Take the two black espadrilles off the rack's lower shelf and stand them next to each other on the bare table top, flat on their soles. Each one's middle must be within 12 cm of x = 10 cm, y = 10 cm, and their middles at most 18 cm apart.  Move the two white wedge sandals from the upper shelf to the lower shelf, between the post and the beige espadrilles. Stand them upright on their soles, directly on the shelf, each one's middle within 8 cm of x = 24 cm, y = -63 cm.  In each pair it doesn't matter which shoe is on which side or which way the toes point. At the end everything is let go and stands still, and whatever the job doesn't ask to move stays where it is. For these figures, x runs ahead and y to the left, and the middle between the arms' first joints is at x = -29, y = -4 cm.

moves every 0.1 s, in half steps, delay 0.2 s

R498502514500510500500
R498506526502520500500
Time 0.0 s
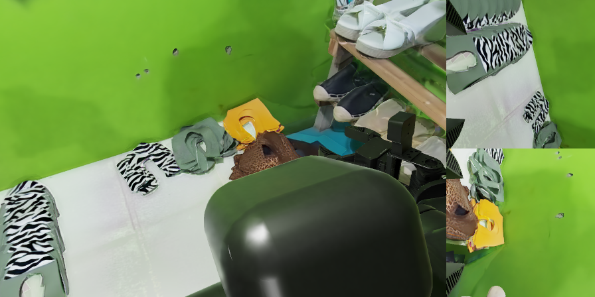C550 R563648381441530575579503562094e602667264 L398646285503558581600498497095e447638179

R488504537504528501493e476510508
R487506545504536503493e475512514
R483506544504536503489
R483508544502536500492
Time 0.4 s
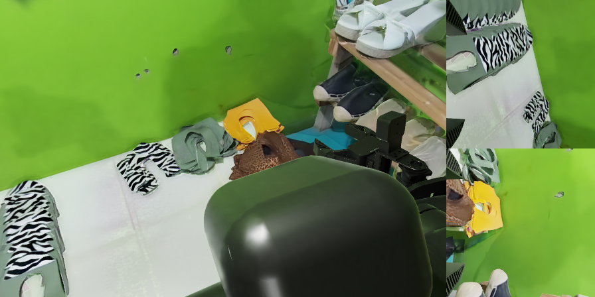C550 R564650391462528588592501539089e596670267 L398646285503558581600498497095e447638179

R481508546502536500490
R478508547504534503493e464514539
R478510549504534503491e469512542
R484514550502536500494
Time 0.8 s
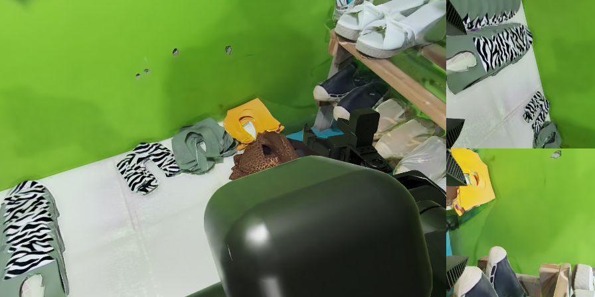C550 R563651400489526596599500511079e587673274 L398646285503558581600498497095e447638179

R484512548502536500493
R485512544502536500500e459506554
R491512543500536500500e472502560
R495514544500536500500
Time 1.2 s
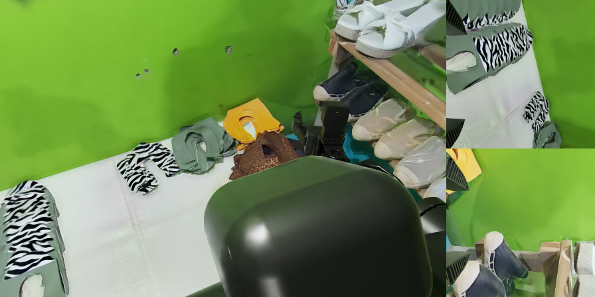C550 R563653408514524596599500486072e579675283 L398646285503558581600498497095e447638179

R499510542500538500500
R498514538500538502500
R500512540500536500500e477488571
R502516541500536500500e476482573
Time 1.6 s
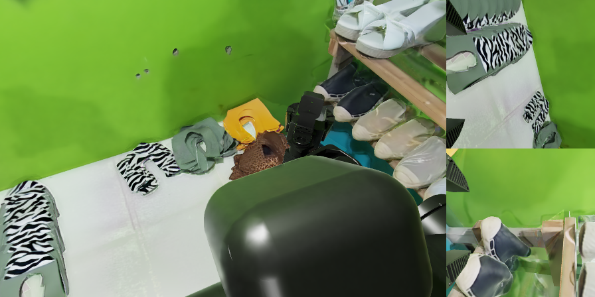C550 R564656417544524587589500455071e572674297 L398646285503558581600498497095e447638179

R504512541500538500500
R502514541498538500500
R502512539500536500500e468466578
R504512537500536500500
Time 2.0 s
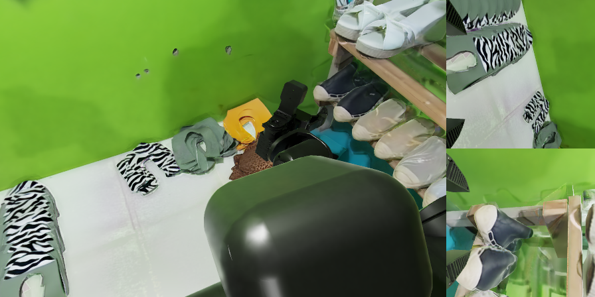C550 R566658424564524573575500434071e566670309 L398646285503558581600498497095e447638179

R502508529498526500500
R497504520498514500500
R499504508500506500500
hold
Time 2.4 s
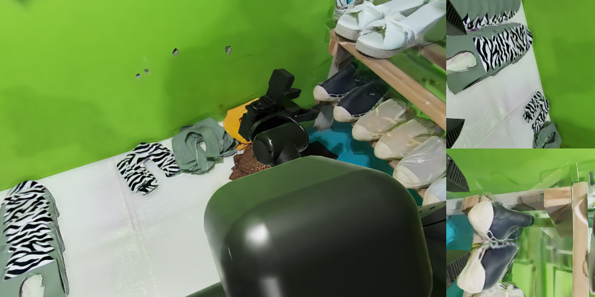C550 R567660429577524559561500421071e561665320 L398646285503558581600498497095e447638179

hold
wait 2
R514506514500506500500
R530512529500510500500
R546516540498514500500
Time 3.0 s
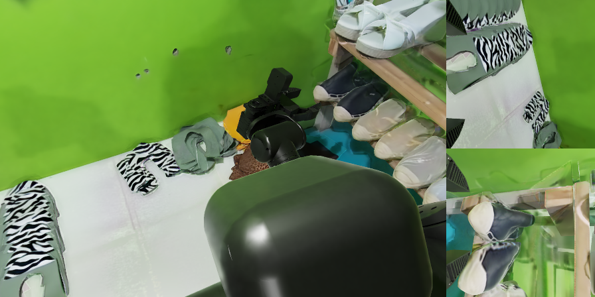C550 R567661430578524558560500420071e560663323 L398646285503558581600498497095e447638179

R554516545498516500500
R554514541500514500500
R553512535500510500500
R543510525500506500500
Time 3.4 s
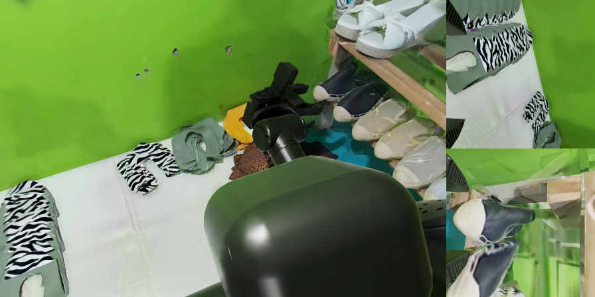C550 R578664439583524550551500414071e560658330 L398646285503558581600498497095e447638179

R532504517500504500500
R517502509500502500460e514492512
R508500503500502500460e513496508
R502498500500500498460
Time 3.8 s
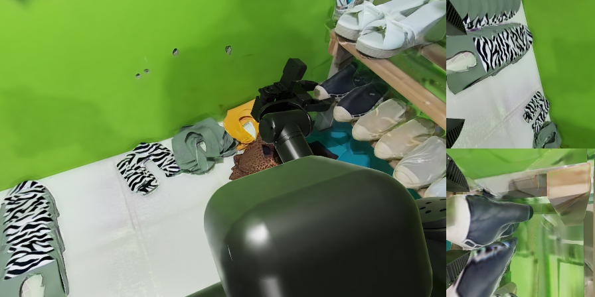C550 R583665442585525547549500413060e562656333 L398646285503558581600498497095e447638179

R502498500500500500460
R502498500500500500460
R502498500500500500460
R489498504
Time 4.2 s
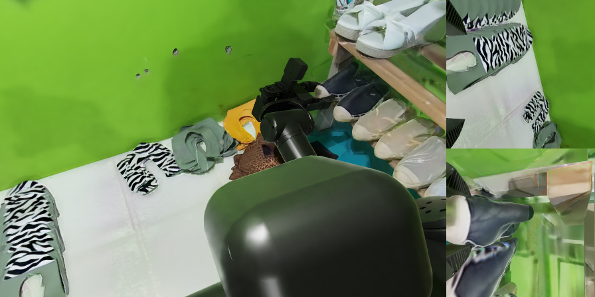C550 R583665442585524547549500413056e562655334 L398646285503558581600498497095e447638179

R476496508
R470496510
R475496506
R488496502500500500533
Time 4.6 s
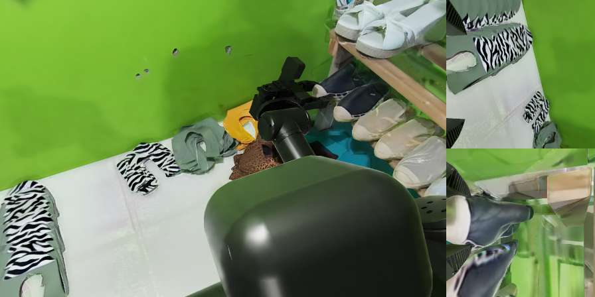C550 R579665443585525547549500413056e561653335 L398646285503558581600498497095e447638179

R494498501500500500533
R498498502500500500529
R498500502500500500514
hold
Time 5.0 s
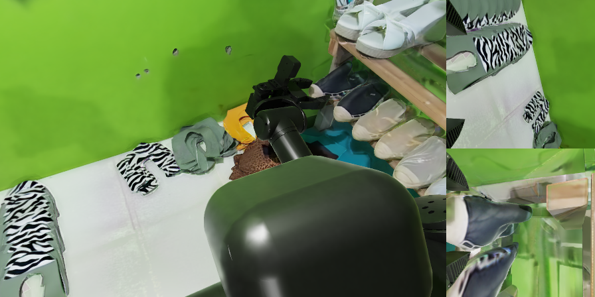C550 R579664443585524547549500413084e559653336 L398646285503558581600498497095e447638179

hold
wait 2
R519502509
R538502518
R555500525
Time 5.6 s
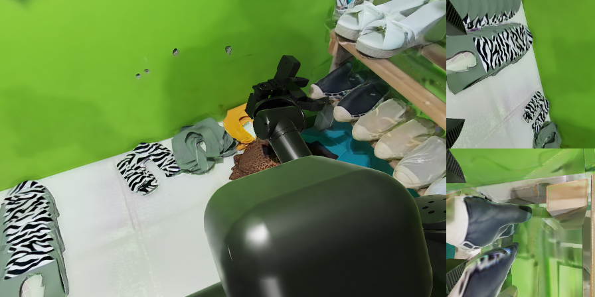C550 R580664445585524548549500413088e561652337 L398646285503558581600498497095e447638179

R557500525
R548500520
R538502516
R519502509500500500460
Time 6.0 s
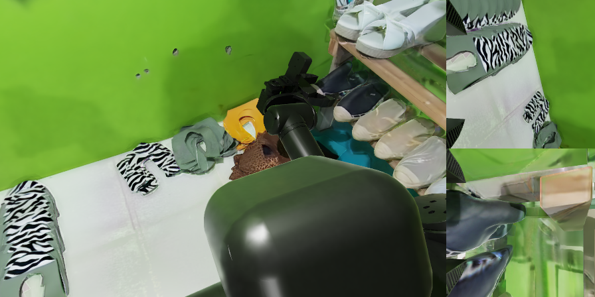C550 R589664449585524547549500413088e563651338 L398646285503558581600498497095e447638179

R510500502500500500460
R504500501500500500460
R504502501500500500460
R504502501500500500460
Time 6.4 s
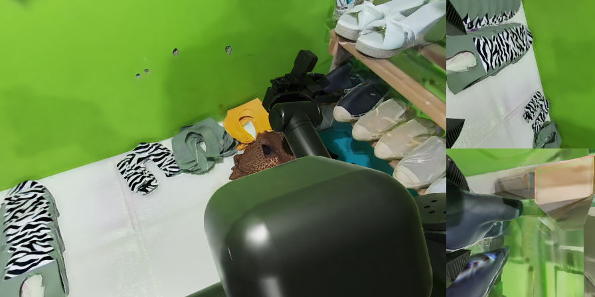C550 R591664450585524547549500413068e565650339 L398646285503558581600498497095e447638179

R504502501500500500460
R502500500500500500460
R502482500
R502462500500500498490
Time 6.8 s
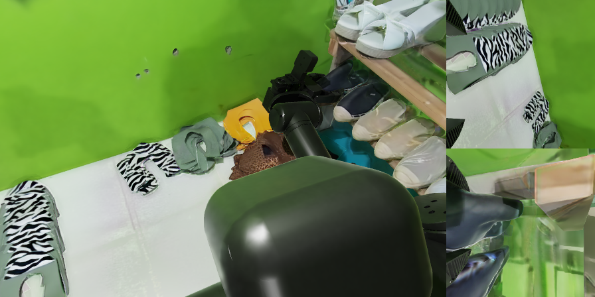C550 R591664450585524547549500413068e565650339 L398646285503558581600498497095e447638179

R502454500
R500458500504502499490
R498474500
R498486502
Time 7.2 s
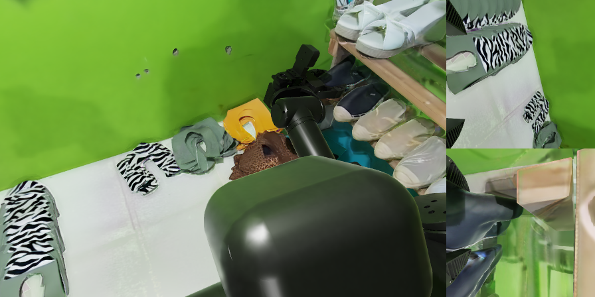C550 R591659450585524547549499413068e566650340 L398646285503558581600498497095e447638179

R498492500
R498492500
R498494500
R498494500
R498496502
R500496502
Re510500502
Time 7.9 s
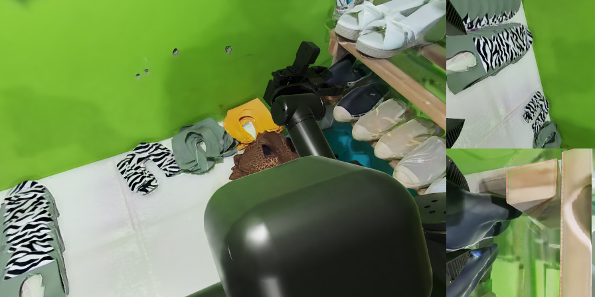C550 R591657450585523547548500412068e566650340 L398646285503558581600498497095e447638179

hold
hold
hold
hold
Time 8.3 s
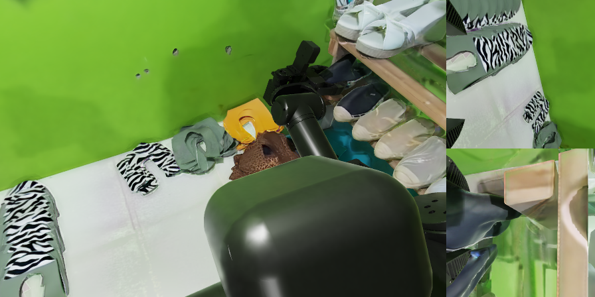C550 R591657450585522547548500412068e566649340 L398646285503558581600498497095e447638179

hold
hold
hold
hold
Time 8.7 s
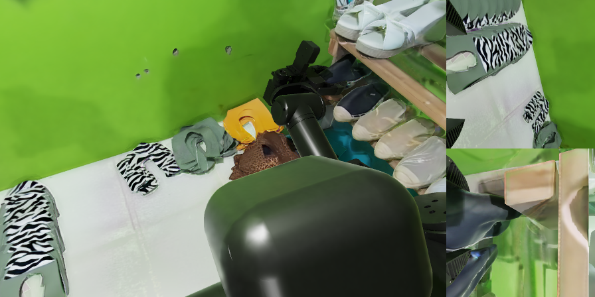C550 R591657450585523547548500413068e566650339 L398646285503558581600498497095e447638179

R476500484500496498490
R452502470500492498490
R424506456500486498490
R413506448500484500490
R404504439500480500490
